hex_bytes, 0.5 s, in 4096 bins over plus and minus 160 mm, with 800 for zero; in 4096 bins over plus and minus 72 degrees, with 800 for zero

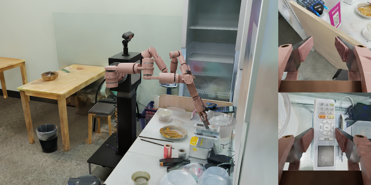R 440 773 1494, 40 88 -27, -33 -14 -93, 46. L 449 707 2132, 24 70 -68, -94 -1 -34, 49. Base. Camera 912, 0 34 94, 100 0 0

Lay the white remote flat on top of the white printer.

7F77E9853805809804909800800800800800800642800800800
